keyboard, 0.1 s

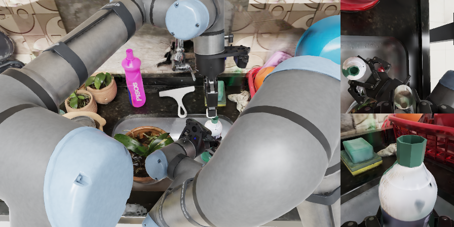R 130 796 545, 60 47 65, 73 0 -68, 60. L 100 580 480, 7 92 -38, -5 -38 -92, 28. Camera 948, -2 78 63, 100 3 0

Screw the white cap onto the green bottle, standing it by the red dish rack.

R> x40 L> d2 f10 w9 i3 q1 j1 x27
